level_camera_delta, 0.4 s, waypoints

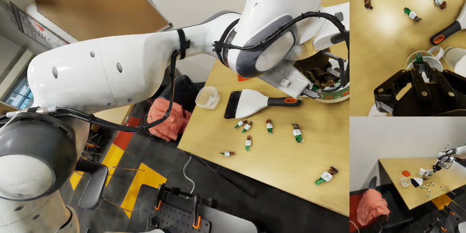R 79 490 349, 5 100 7, -41 -4 91, 21. Camera 636, -54 59 61, 74 67 0

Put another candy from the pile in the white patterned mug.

R534531546496500498479
